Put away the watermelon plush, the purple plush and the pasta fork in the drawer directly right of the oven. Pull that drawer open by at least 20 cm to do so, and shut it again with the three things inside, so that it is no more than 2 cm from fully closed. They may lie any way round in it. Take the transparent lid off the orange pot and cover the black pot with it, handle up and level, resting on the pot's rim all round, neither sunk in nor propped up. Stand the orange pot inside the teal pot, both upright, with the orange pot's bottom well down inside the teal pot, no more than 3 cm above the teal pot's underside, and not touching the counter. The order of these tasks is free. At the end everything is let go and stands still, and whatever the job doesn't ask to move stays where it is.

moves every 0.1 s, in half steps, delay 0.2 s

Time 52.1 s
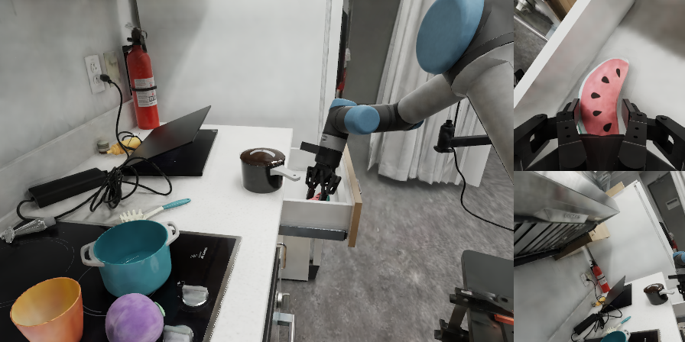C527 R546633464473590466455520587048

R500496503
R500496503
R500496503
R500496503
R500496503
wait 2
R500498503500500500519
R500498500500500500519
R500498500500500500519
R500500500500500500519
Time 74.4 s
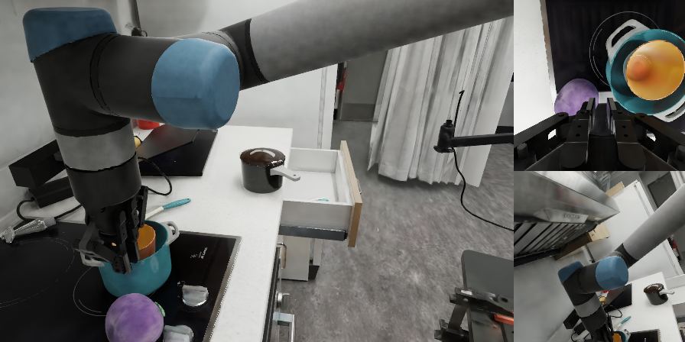C527 R458579337498600504527497596015

R516500457493566499500
R514498461493558499500
R510498469496546499500
R509496476497534500500
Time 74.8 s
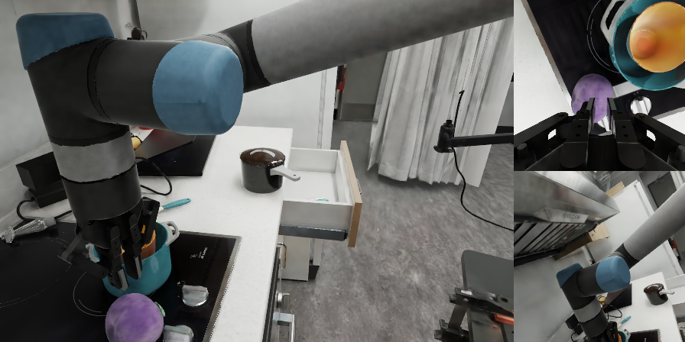C527 R460580331500600501554499584015

R507496484497522500500
R504494490499512501500
R503494494499506501500
R501494496
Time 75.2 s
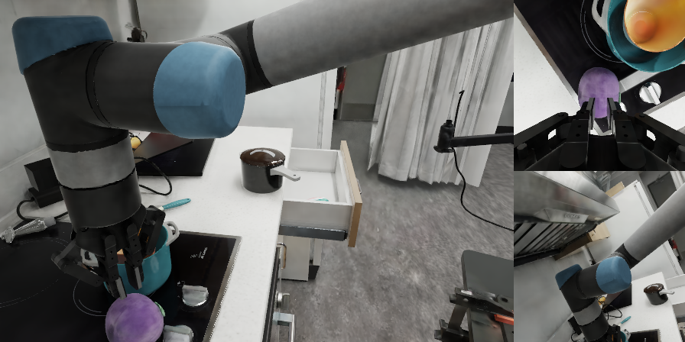C527 R461580329500600500565500576015

R500492497
R500492500
R500494500
hold
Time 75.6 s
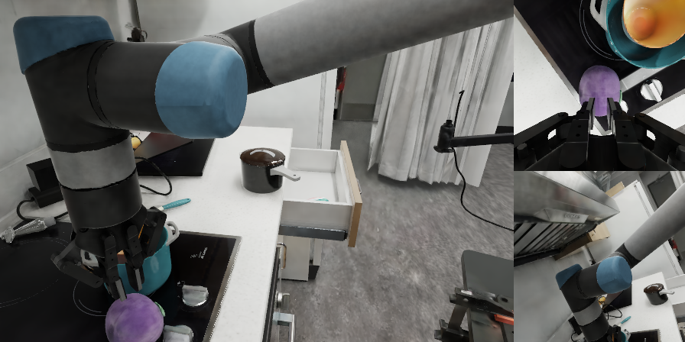C527 R461580328500600500566500575015

hold
hold
hold
hold
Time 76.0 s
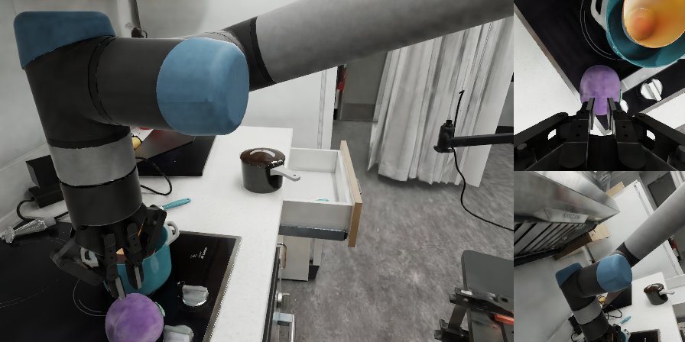C527 R461579328500600500566501575015

R499514501501500499540
R499526501501498499540
R499538501501496499540
R500546500501496499540
R500550500499496499540
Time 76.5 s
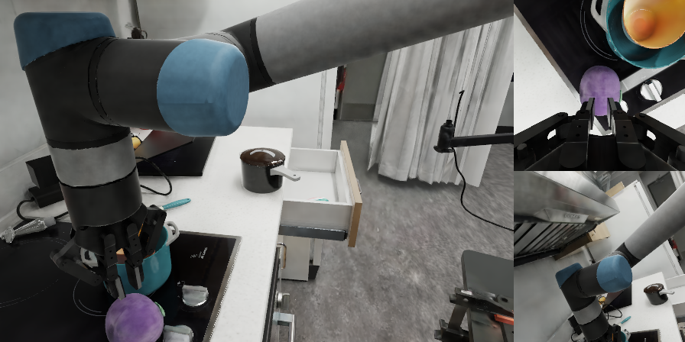C527 R461580328499600500566500575031

R500550500499496499539
R500546500499496499530
R500544500499496499528
R500540500499498499515
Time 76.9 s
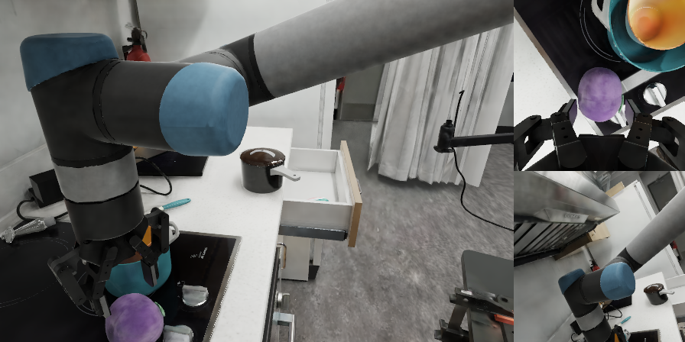C527 R460585328499600500564500577070

R500538500
R501536501
R501534501
R500532503
